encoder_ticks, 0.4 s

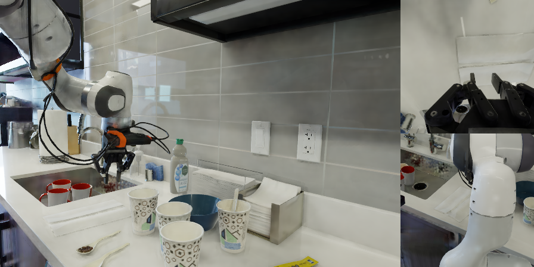R joints 24 16 6 -109 8 129 -55, 547 335 118, 1 16 -99, -99 16 2, 34. Camera 121 -454 365, 73 68 -10, 68 -73 2
2317,2231,2114,813,2141,3520,1417,34

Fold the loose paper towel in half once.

2321,2253,2114,840,2125,3520,1402,34
